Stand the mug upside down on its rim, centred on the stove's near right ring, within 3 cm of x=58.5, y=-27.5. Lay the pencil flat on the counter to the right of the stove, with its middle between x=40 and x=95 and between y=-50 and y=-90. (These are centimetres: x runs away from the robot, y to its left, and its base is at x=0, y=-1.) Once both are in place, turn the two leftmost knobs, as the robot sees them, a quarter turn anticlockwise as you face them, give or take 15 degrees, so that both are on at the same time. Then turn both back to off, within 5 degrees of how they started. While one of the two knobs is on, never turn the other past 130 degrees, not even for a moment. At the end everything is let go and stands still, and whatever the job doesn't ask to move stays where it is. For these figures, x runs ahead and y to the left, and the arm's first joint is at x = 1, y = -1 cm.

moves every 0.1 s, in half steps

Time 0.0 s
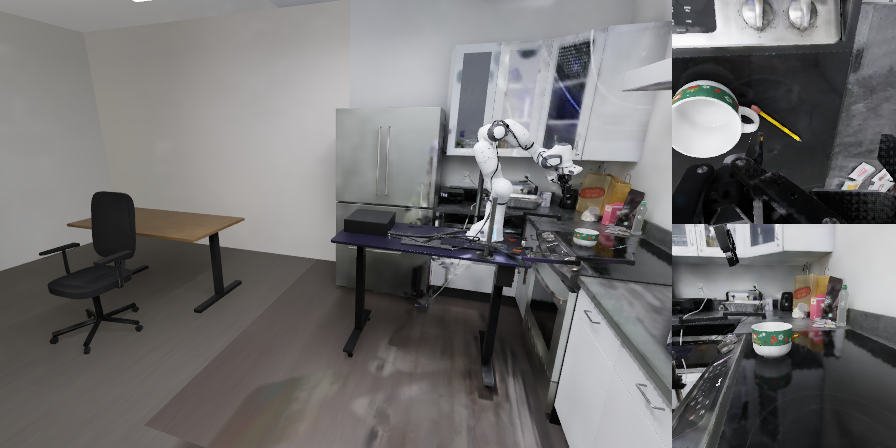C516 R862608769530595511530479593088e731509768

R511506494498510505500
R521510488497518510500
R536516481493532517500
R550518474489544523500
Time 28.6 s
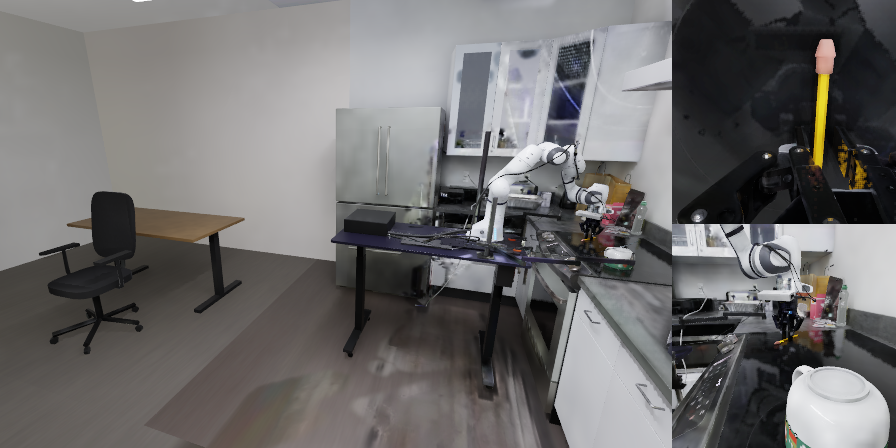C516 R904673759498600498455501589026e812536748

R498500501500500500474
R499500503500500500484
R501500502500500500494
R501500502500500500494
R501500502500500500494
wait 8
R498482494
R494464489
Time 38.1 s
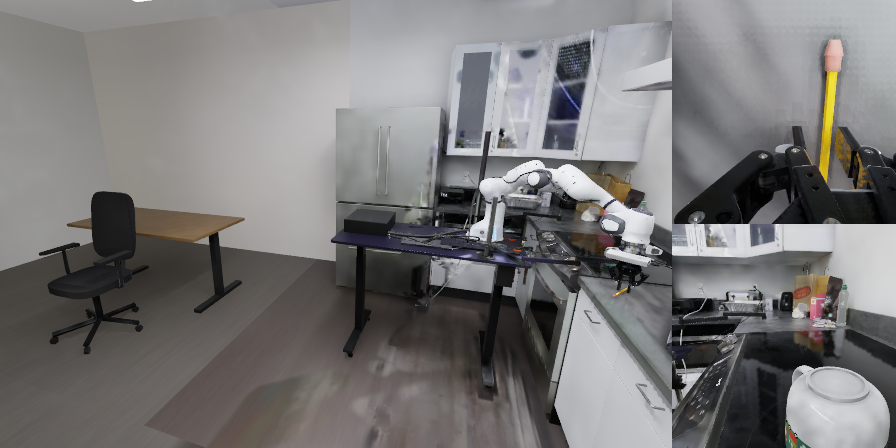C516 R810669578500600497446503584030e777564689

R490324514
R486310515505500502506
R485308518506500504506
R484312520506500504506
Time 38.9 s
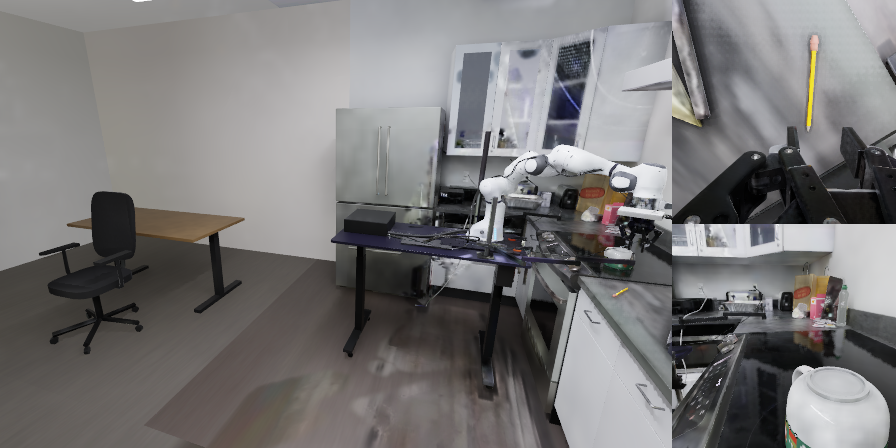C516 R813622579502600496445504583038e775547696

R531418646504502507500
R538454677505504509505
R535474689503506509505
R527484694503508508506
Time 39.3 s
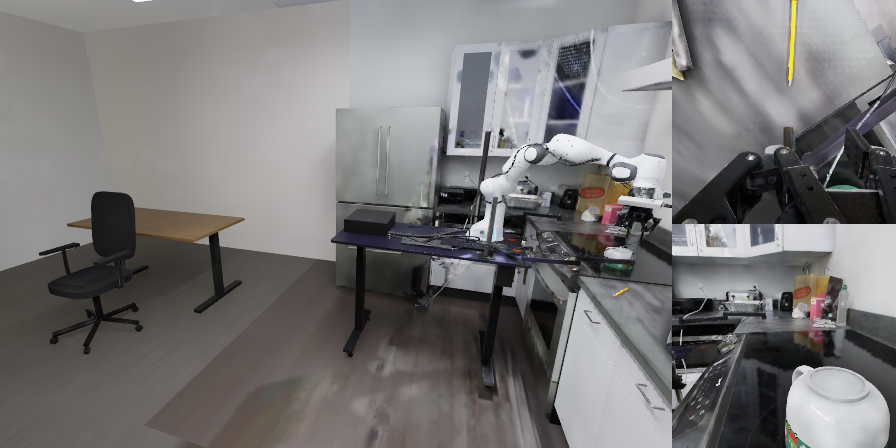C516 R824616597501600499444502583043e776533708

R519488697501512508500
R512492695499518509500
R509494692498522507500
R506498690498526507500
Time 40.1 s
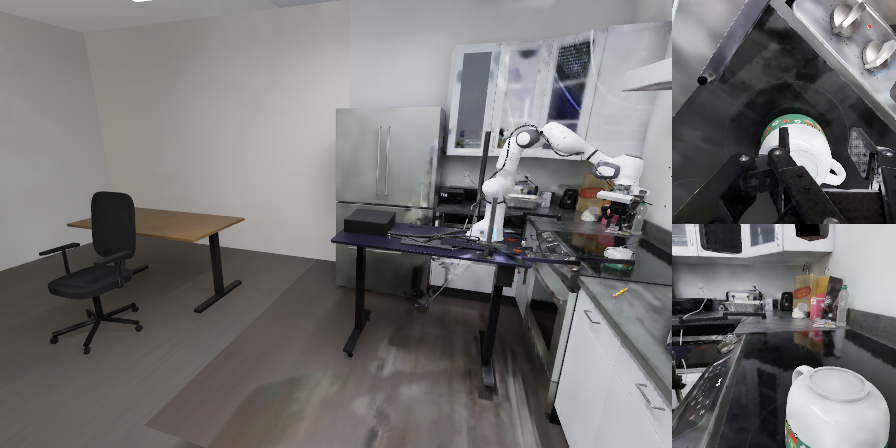C516 R840621646500600503462497593050e772515734

R491518677494536506500
R488522673494538506500
R487524672494538506500
R486524668494538506500
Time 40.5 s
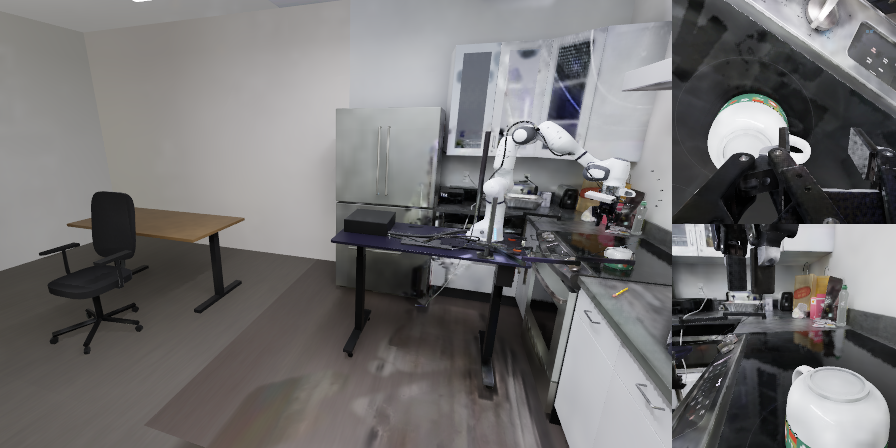C516 R845626667499600504477496597050e769511743

R487524665494540506500
R486524663493540504500
R488526663493540504500
R490526662495540504500
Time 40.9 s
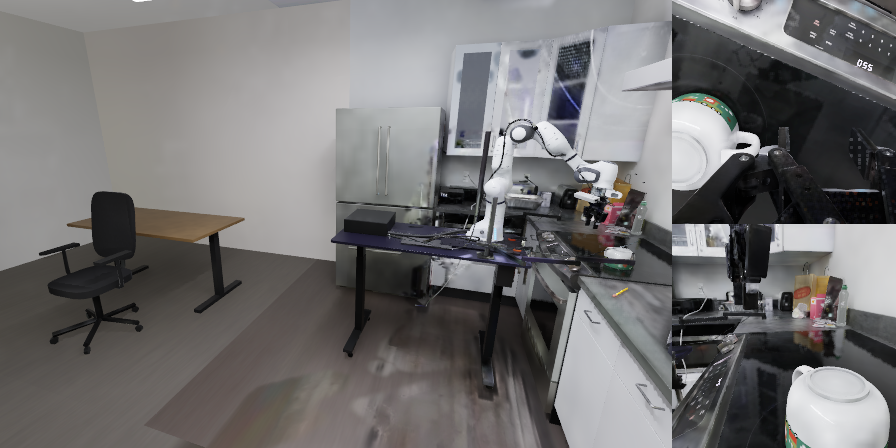C516 R849633693497600504496496600050e767509751

R492526661495540504500
R491528659496540501500
R492528655496538501500
R485532653496536501500
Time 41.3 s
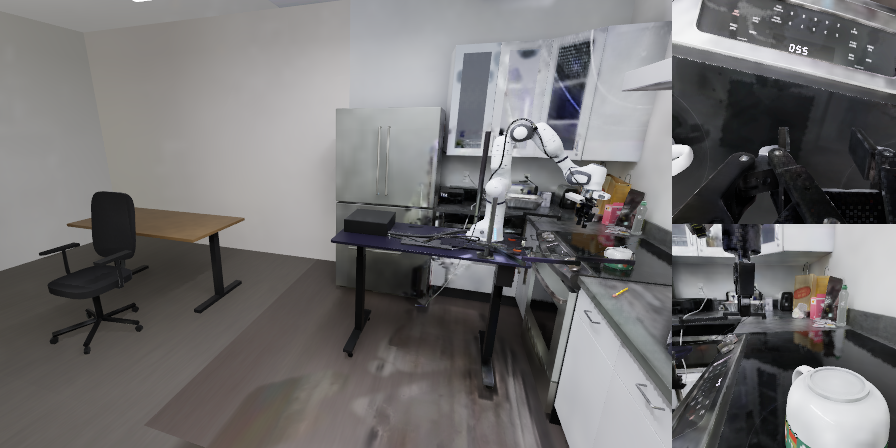C516 R853639714497600505511495599050e766508756

R480534651494536502500
R473538649495534504500
R468540646495532504500
R460544643494528502500
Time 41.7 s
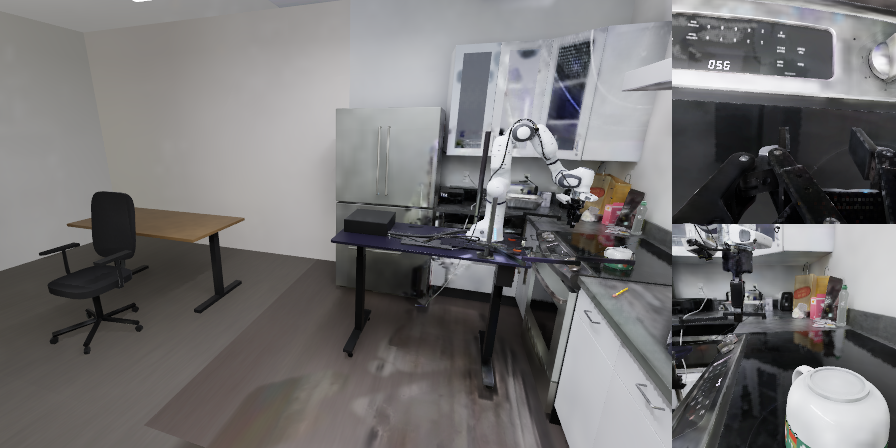C516 R855646741496600506527495596050e767508760

R456548638494524502500
R450552625494518502500
R448552613494512502500
R451546591496510501500
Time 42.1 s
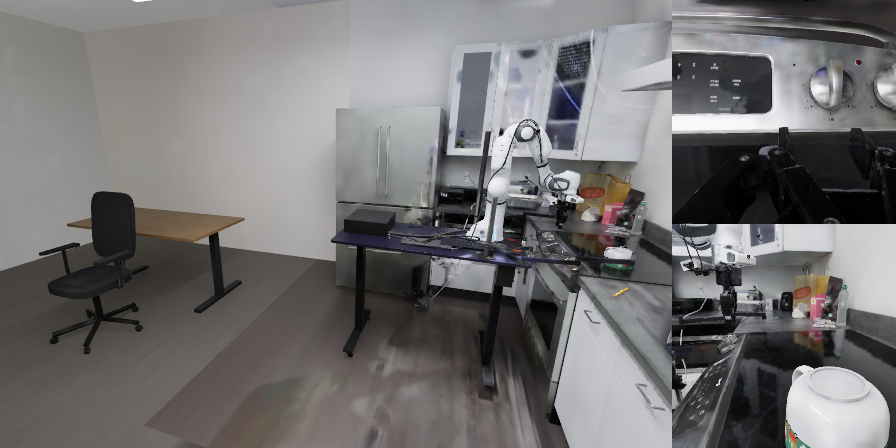C516 R852654762497600506533496594050e769508763

R453542573496508501500
R460530550496506501500
R462524532496506501500
R469512513494506502500
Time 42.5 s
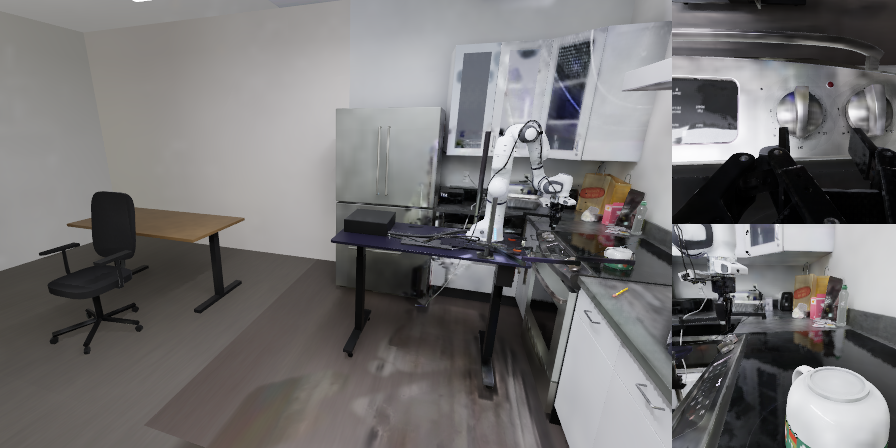C516 R849659771497600506535495594050e772509764

R471506502494504502500
R473502495494504502500
R474500492494502502500
R474500492494504502500
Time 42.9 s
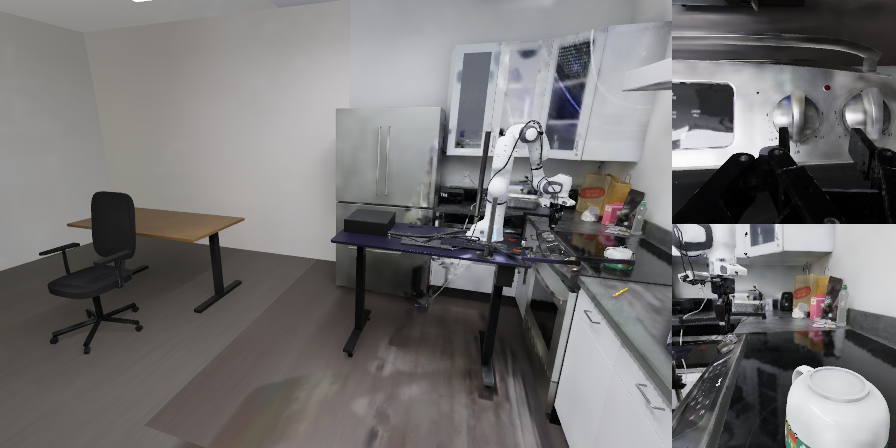C516 R849659772496600507535495593050e772509764

R474500492494504502500
R478498491494502502500
R484496491494500500500
R490492489493500498500
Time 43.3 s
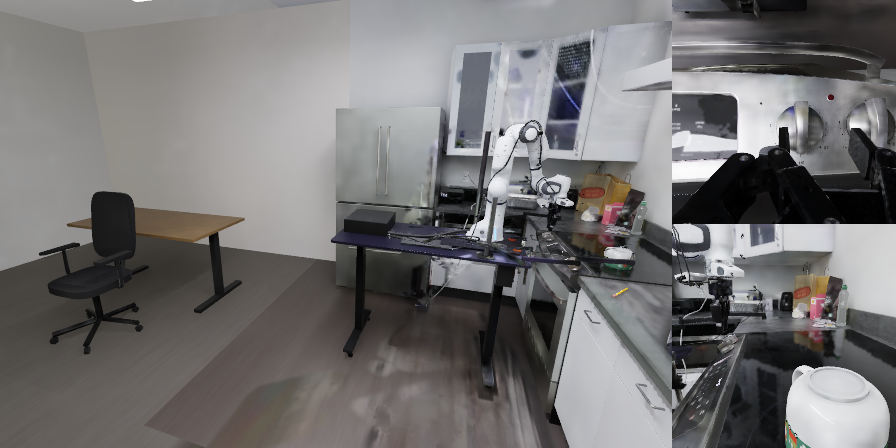C516 R847660772495600506537496593050e772509764

R494492489
R497492492
R501496496
hold
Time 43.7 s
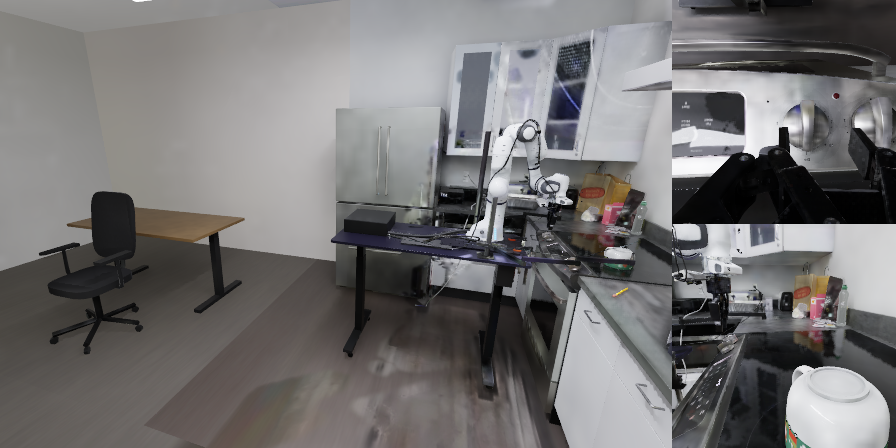C516 R846659771497600503537498593050e769508765

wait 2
R501504502
R501504502
R501504502
R501504502
R501504502
R501504502
R501504502
hold
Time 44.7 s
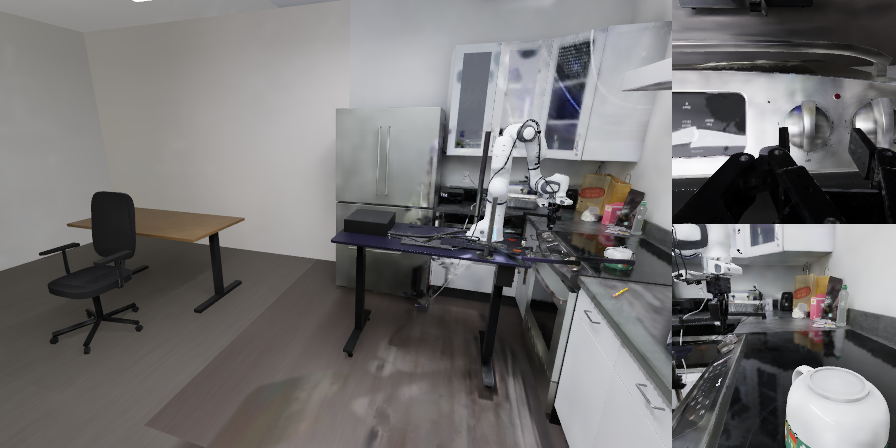C516 R846659771496600503536498593050e769508765

hold
R504500501
R504498501
R504498501
R501510508
R496522514
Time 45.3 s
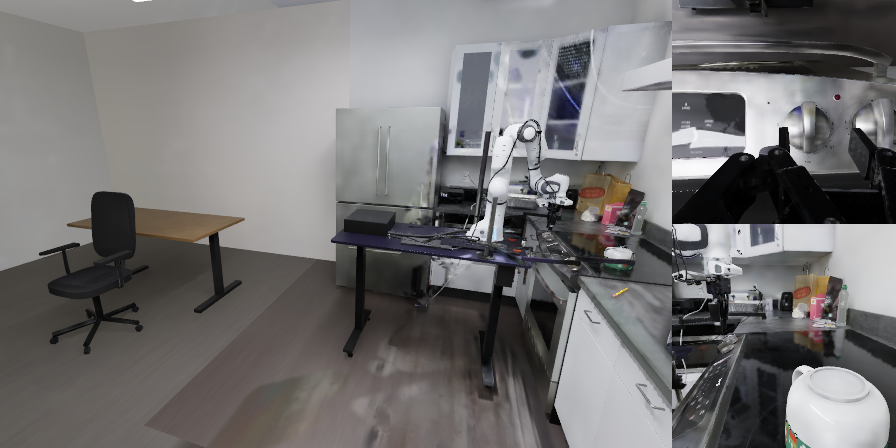C516 R846660771496600503536498593050e770508765

R490534514503500501500
R482542517
R489544510
R499544503
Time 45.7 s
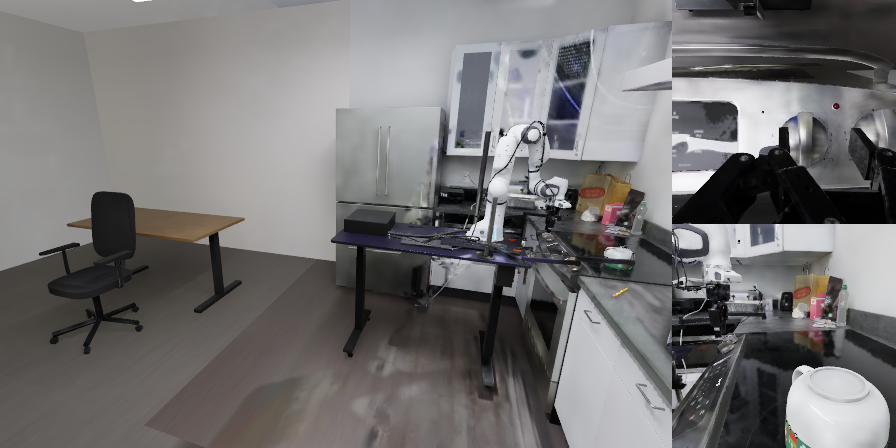C516 R845665773496600504536498593050e775510762

R506542498
R512540498
R513534495
R514530493
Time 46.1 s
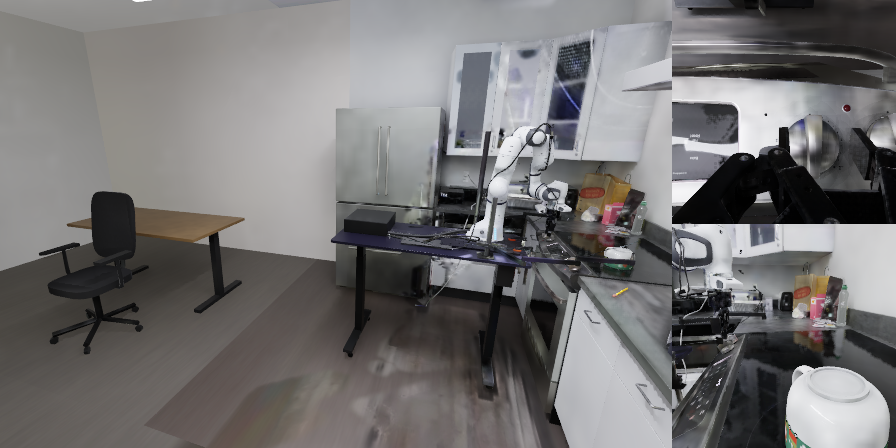C516 R845670771495600504536498593050e781512758

R511520496
R508512499
R505504502
R504500505
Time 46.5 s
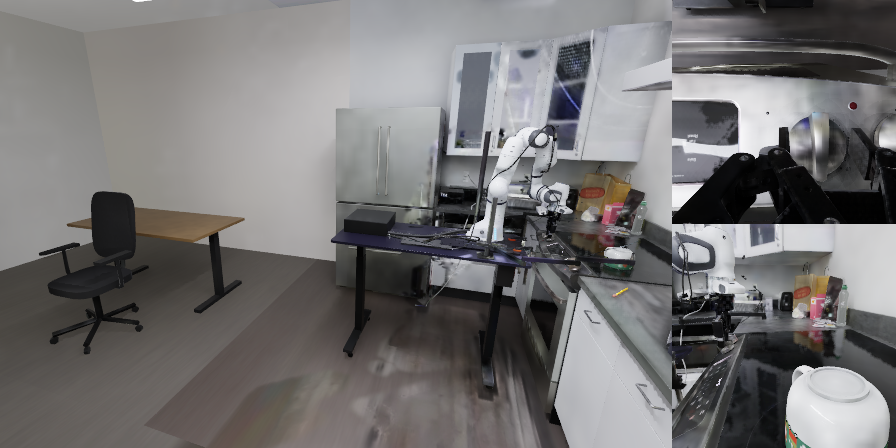C516 R846673770495600504536498593050e784514756

R503498503
R503498503
hold
hold
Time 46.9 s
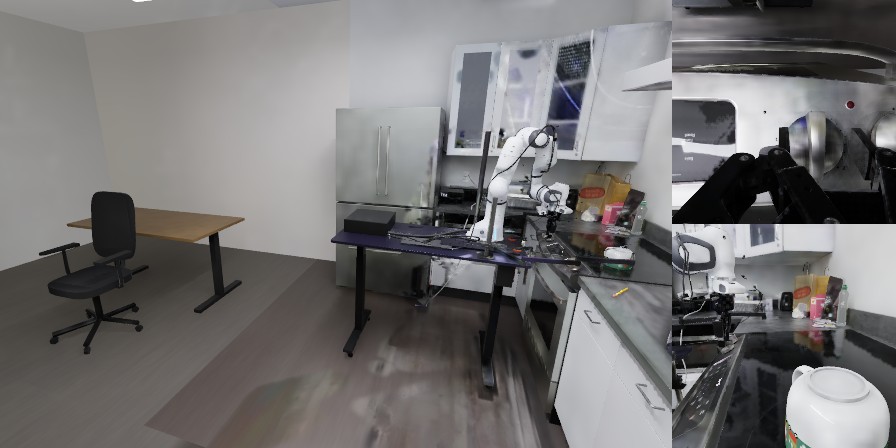C516 R847672771495600504536498593050e785514756

hold
hold
hold
R500500500499498498460
R500500500499498498460
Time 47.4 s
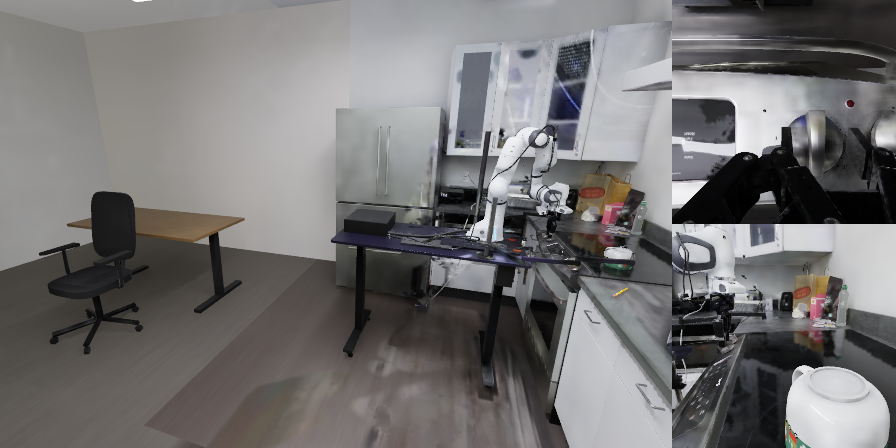C516 R847672771496600504536498593041e785514756

R498500501500500500460
R496500499500500500464
R496500499500500500474
R497500503500500500484
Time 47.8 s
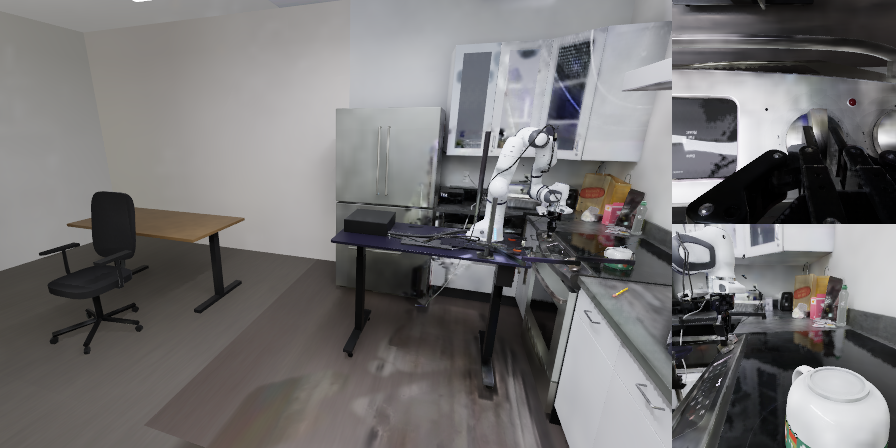C516 R847672770496600504536498593014e785514756

R497500503500500500486
R497500503500500500486
R497500503500500500486
R497500503
R497500503
R497500503
R497500503
R497500503494486502490
R497500503489472504490
R496500501479456507490
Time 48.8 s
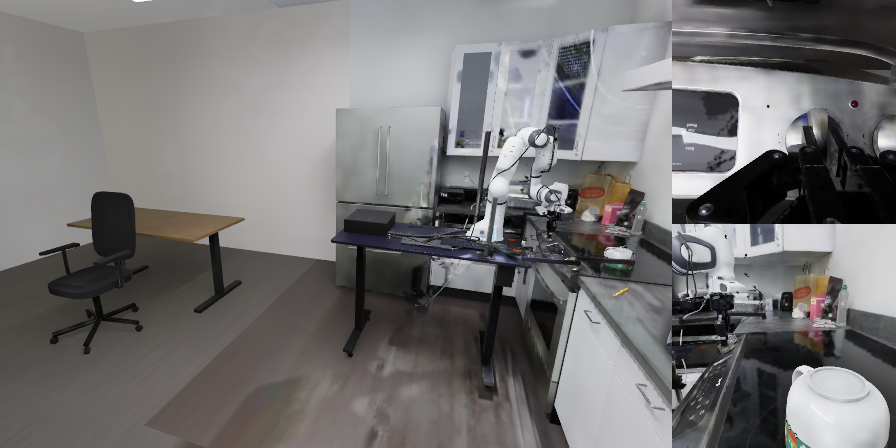C516 R847672770496600502531499595014e785514757

R496500501472446512490
R496500499469440515490
R496500499467438515490
R496500499465436516490
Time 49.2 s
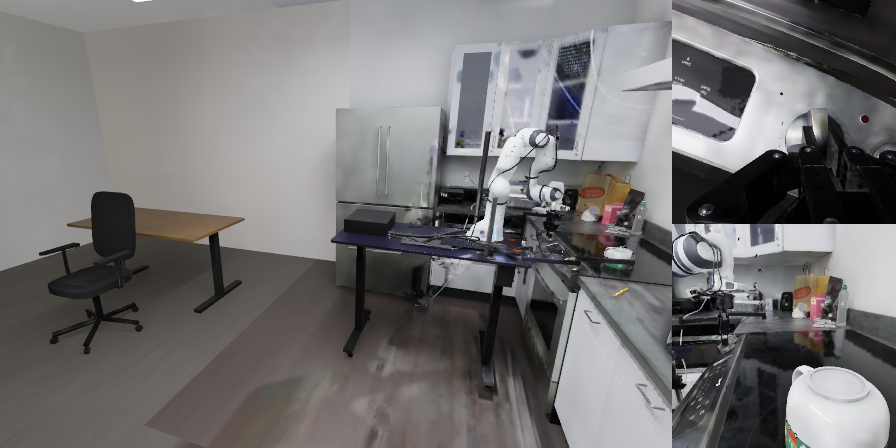C516 R847672770494599484498516599014e786514760

R495500498465436516490
R497498497465436514490
R497498497465436514490
R497498497465436514490
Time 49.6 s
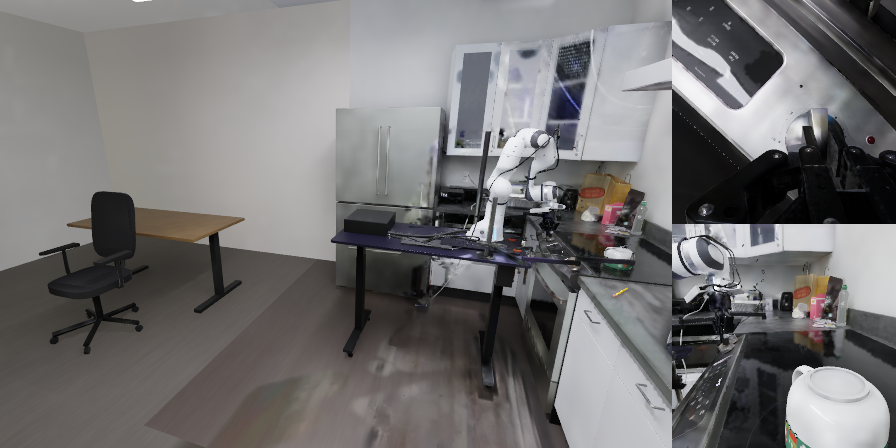C516 R847672770498594466465531588014e788515763

R499498496465436514490
R499498496465434516490
R498498494463434517490
R498498494465434516490
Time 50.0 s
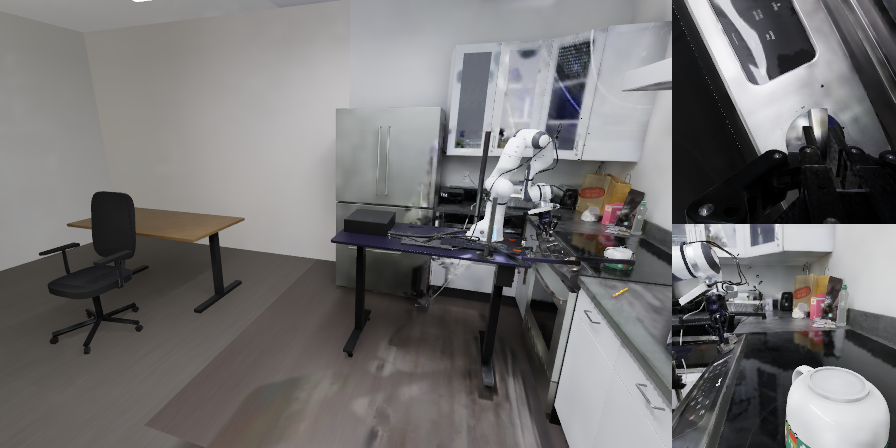C516 R847672770506588453440541569014e789516766

R500496494465436514490
R500496494470448512490
R500496494476458510490
R500496494482472508490
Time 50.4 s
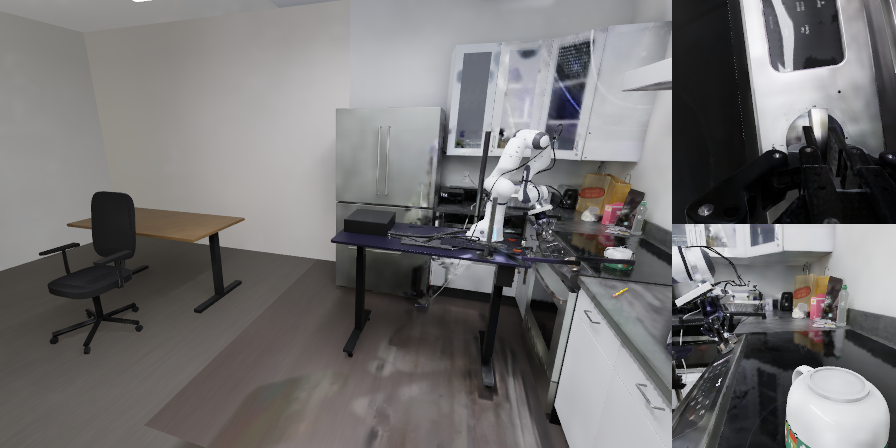C516 R847672770518581444421546541014e791517769

R500496494486480507490
R501496496489488506490
R501496496491492505490
R501496496493494504490
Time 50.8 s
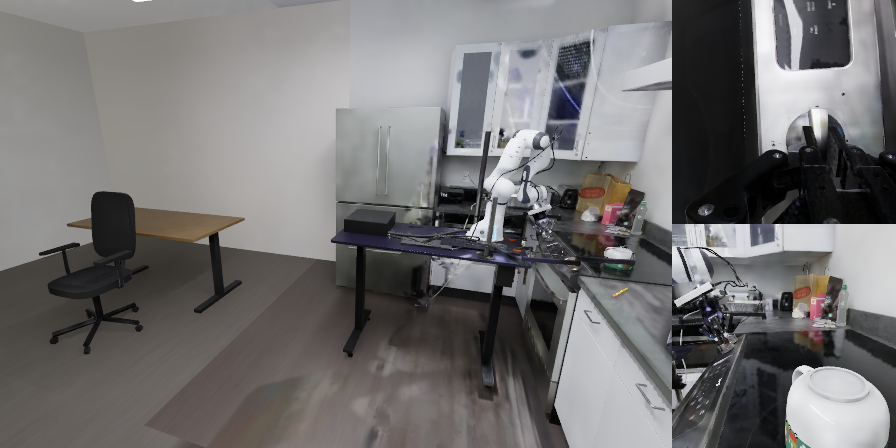C516 R847672770520579443419546536014e791517770

R501496496493496504490
R501496496495496504490
R501496496495498504490
R501496496
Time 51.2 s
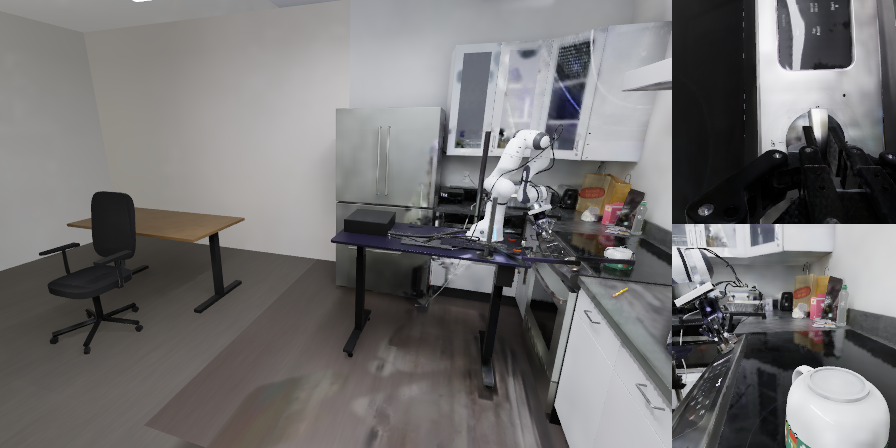C516 R847672770520579442418546533014e791517770

R501496496
R501498496
R501498496
R501498496500502500536
